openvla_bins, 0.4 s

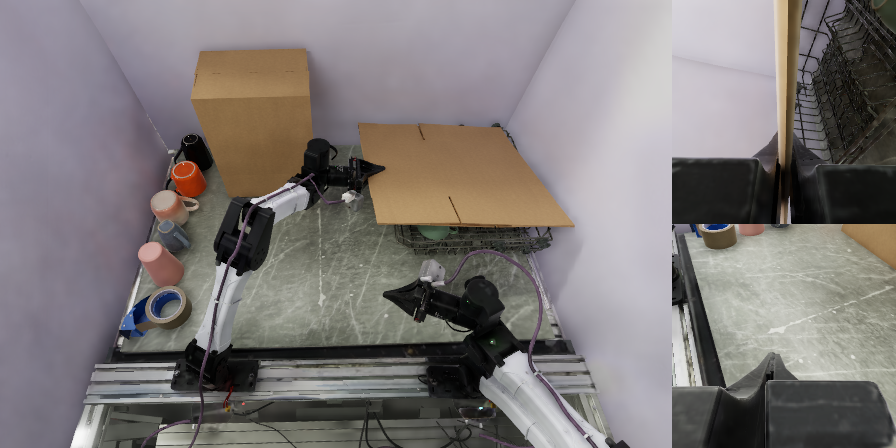R 118 158 833, -92 -28 27, 38 -77 52, 0. L 121 -146 1018, 100 5 3, -6 74 67, 3. Camera 956, 0 -55 -83

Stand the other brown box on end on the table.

128 128 128 128 128 128 0 127 121 106 98 123 126 0
